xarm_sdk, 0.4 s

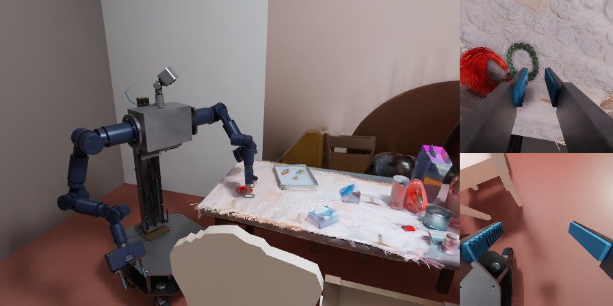R 421 -420 -142, 46 0 -89, 1 -100 1, 92. L 450 301 45, 0 0 -100, 69 -72 0, 23. Base. Head 46 52. Camera 1466 -877 847, -66 67 -34, 71 70 0
right.set_servo_cartesian([421.4, -420.0, -141.7, 179.5, -27.3, 0.6])
right.set_gripper_position(846)
left.set_servo_cartesian([449.6, 300.6, 44.8, 179.9, 0.0, 43.5])
left.set_gripper_position(214)
base.move(0.0, 0.0, 0.0)
head.move(45.9, 51.5)

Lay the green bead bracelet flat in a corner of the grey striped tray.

right.set_servo_cartesian([421.3, -420.2, -142.0, 179.5, -27.3, 0.6])
left.set_servo_cartesian([454.4, 302.5, 20.1, 179.8, 0.0, 44.4])
left.set_gripper_position(209)
head.move(45.8, 51.5)
